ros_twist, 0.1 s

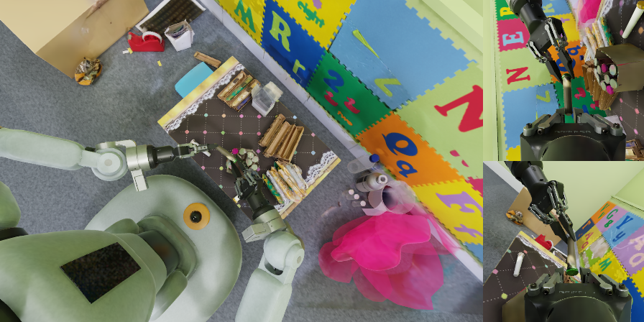R 414 11 183, 32 91 -27, 73 -6 68, 26. L 402 84 199, 81 -55 -18, -5 25 -97, 15. Camera 324 -96 977, 13 11 -99, 68 -73 0

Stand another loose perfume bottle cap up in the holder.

right_twist: {linear: {x: 0.000, y: 0.000, z: 0.000}, angular: {x: 0.00, y: 0.00, z: 0.00}}
right_gripper: {position: 0.008}
left_twist: {linear: {x: 0.001, y: 0.002, z: -0.005}, angular: {x: 0.00, y: 0.00, z: 0.00}}
left_gripper: {position: 0.000}
